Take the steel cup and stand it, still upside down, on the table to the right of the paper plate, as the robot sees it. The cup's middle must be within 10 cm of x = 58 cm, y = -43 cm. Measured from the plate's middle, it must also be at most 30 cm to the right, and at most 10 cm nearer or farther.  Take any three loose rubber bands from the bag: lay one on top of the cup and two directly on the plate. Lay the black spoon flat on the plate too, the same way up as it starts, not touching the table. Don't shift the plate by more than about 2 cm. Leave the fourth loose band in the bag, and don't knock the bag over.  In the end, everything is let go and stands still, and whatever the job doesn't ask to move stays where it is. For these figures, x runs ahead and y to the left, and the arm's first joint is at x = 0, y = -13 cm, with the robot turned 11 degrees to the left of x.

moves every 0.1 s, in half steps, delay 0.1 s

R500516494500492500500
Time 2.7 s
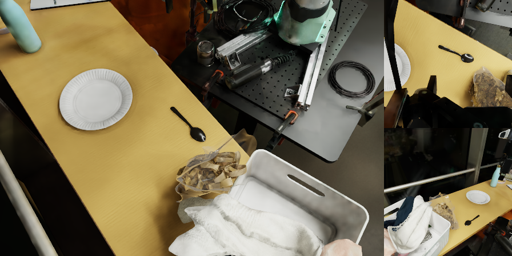C562 R496644397503600491591494459088e591548469

R499532488502482500500
R497558478502470502491
R492576467502460502491
R490588463502456504487
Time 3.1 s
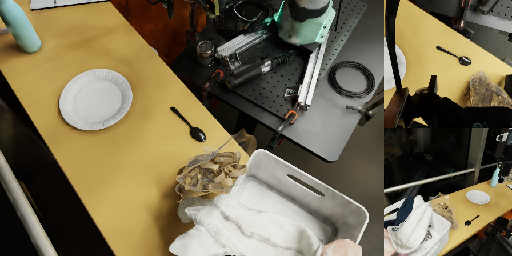C562 R498649395504600492595494470079e588548467

R487592461502454504495
R487592461502452504490
R487590461502452504495
R487590461500452502489
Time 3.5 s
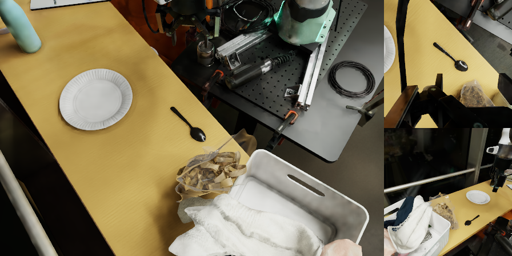C562 R497662390504600496600496493069e581547460

R487590461500452502493
R487590461500450504488
R485590461500450504494
R487588461500448504489
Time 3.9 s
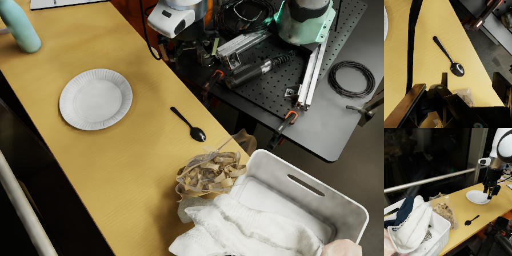C562 R497675385504600499598497518056e575548450

R486588463500448504494
R484582465498446506488
R482578465498446506493
R482574467498446506489
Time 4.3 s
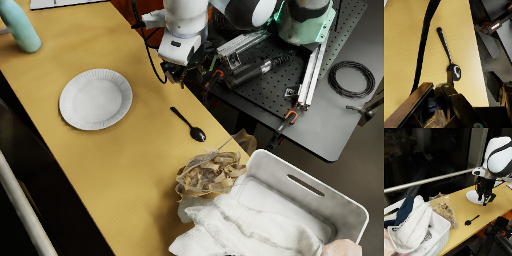C562 R497688381503600500590498544042e569550440

R482570467500448506494
R482572463498460506495
R485572461498474504500
R484556467498486504500
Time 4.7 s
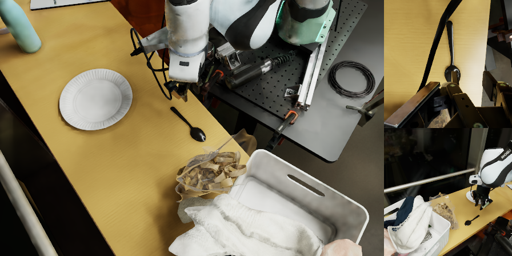C562 R497698378501600501578499562037e565553431

R484552473498492504500
R482546475
R483542477
R483536479
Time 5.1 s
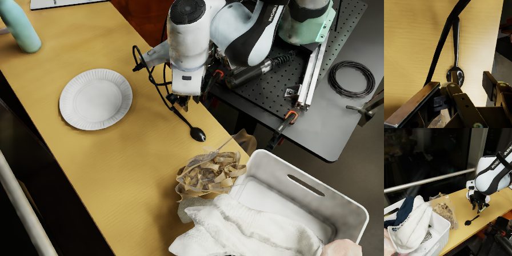C562 R497705376501600501576499565037e561556425

R483530481
R483526483
R483524485
R485520487
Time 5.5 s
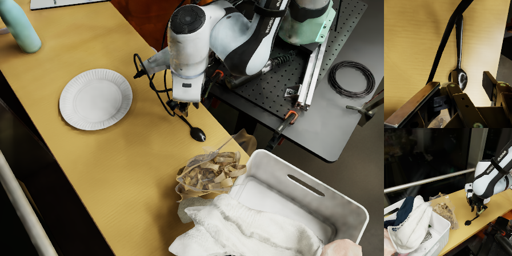C562 R497709375501600501576499565037e560558421

R485520487
R485520487
R485514489
R487510489
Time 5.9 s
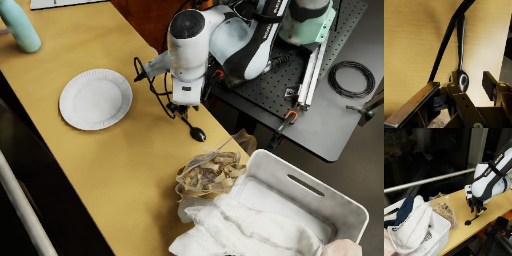C562 R497712375501600501576499565037e558560419

R487504489
R487502489
R487500487
R487500489
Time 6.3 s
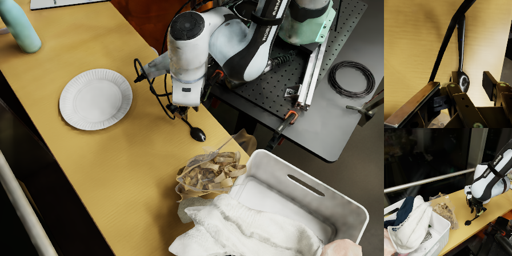C562 R497712375500600501576499565037e558560419

R489502491
R492502495
R496502498
hold
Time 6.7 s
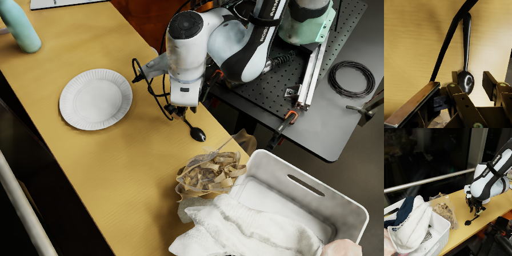C562 R495712374500600500576501565037e557561419

hold
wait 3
R500514504
R497530508
R497548510
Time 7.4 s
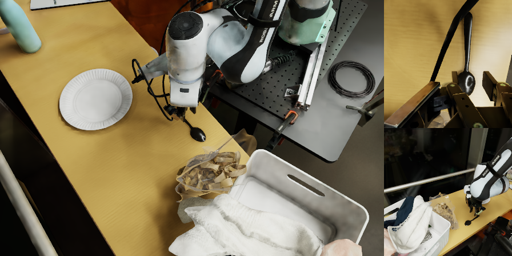C562 R495713373500600499576501565037e557561418

R497560512
R497564510
R496562504
R496552500
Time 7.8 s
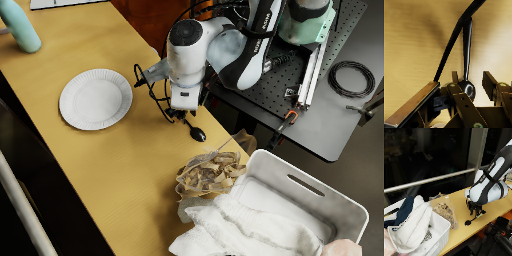C562 R495721375500600499576501565037e553565415

R496542498
R496528496
R496518496
R496512498
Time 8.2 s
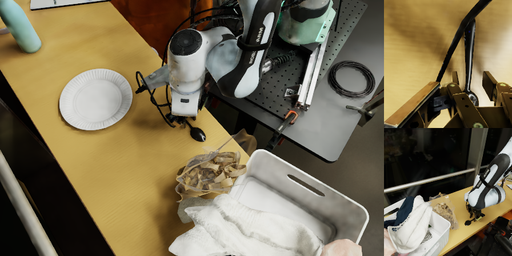C562 R495727375500600500576500565037e550569412

R496508498
R498506498
R498506498
R498506498
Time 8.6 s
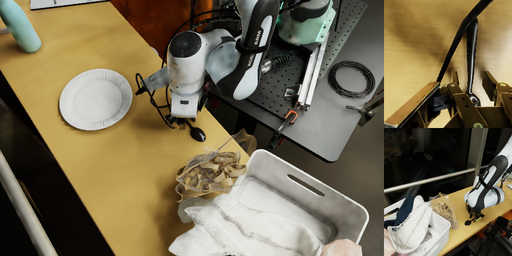C562 R495728375500600500576500565037e549570411

R498506500
R498504500
hold
R498502500500500500464
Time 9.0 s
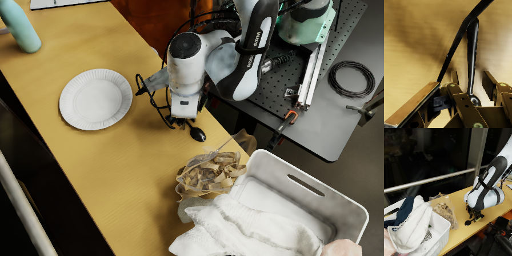C562 R495729375500600500576500565037e548570411

R500500498500500500464
R500502500500500500466
R502502500500500498475
R502504502500500498484
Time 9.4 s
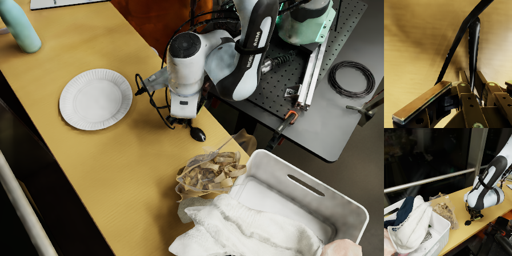C562 R494729375500600499576501565010e548570411

R502504502500500498491
R502504502502500500491
R502504502502500500491
R502504502
R502504502
R502504502
R502504502
R502482502
R502460502
R502440502
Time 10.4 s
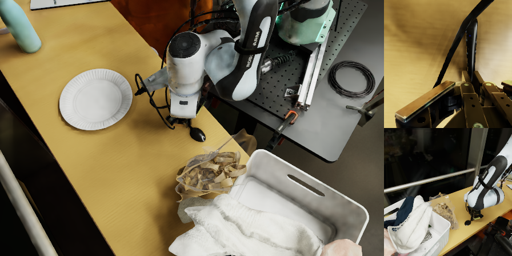C562 R494729375499600499576501565010e549570411

R504422502
R506418502
R510420505
R513432509
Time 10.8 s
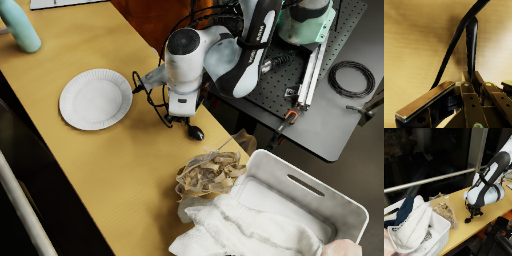C562 R493722374499600500575501566010e551567412

R515444513
R517456513
R517464513
R517470513
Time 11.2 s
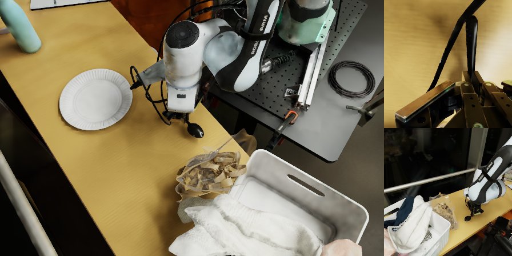C562 R493719374499600499575501566010e553565415

R515472513
R513472511
R511472509
R508476505
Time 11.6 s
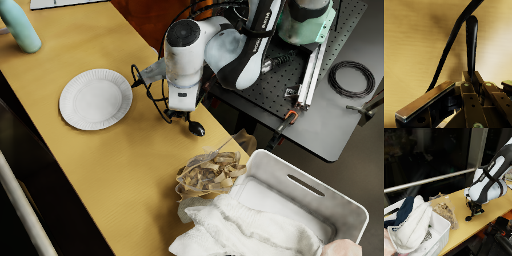C562 R494717375499600500576500565010e554563416

R506484502
R502494500
hold
R498506500
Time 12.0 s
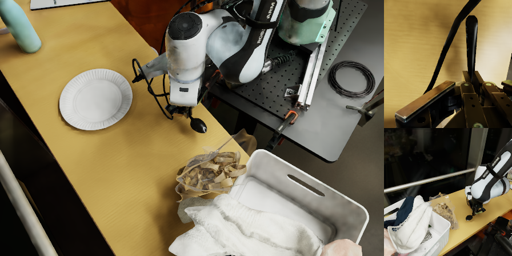C562 R495714375500600500576500565010e556561418

R496508498
R496508498
R496508498
R496508498
R496506498
R496506498
R494506498
R494504496
